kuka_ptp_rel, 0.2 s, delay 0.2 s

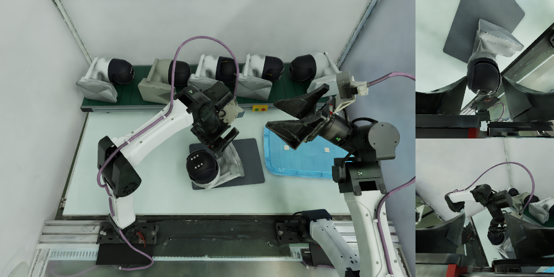R joints 4 43 58 11 -56 42, 177 -137 464, 43 87 25, 88 -35 -32, 86. L joints -48 108 109 -75 7 1, 240 13 194, 9 -29 -95, -77 -63 12, 75. Camera -175 8 951, 51 2 -86, 1 -100 -2

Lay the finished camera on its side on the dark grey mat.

R: GRIP(86.6)
L: PTP_REL {A1 -0.02, A2 4.16, A3 6.04, A4 -3.18, A5 0.18, A6 -7.96}
L: GRIP(76.1)
